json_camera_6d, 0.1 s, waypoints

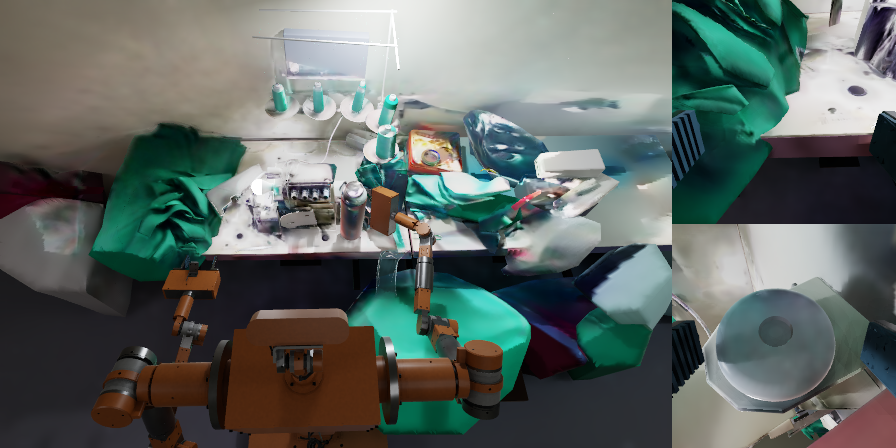R 94 -90 1492, -69 -38 62, 0 86 51, 87. L -467 126 1368, -3 -60 80, 100 2 5, 88. Camera 1336, 2 -50 -87
{"right": {"position": [0.094, -0.090, 1.492], "rotation": [0.727, -0.352, 0.590, -0.003, 0.857, 0.515], "gripper": 0.087}, "left": {"position": [-0.467, 0.126, 1.368], "rotation": [0.050, -0.796, -0.603, 0.998, 0.024, 0.050], "gripper": 0.088}}

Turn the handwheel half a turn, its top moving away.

{"right": {"position": [0.084, -0.095, 1.500], "rotation": [0.727, -0.351, 0.590, 0.000, 0.859, 0.512], "gripper": 0.088}, "left": {"position": [-0.468, 0.127, 1.368], "rotation": [0.050, -0.797, -0.602, 0.998, 0.025, 0.050], "gripper": 0.088}}
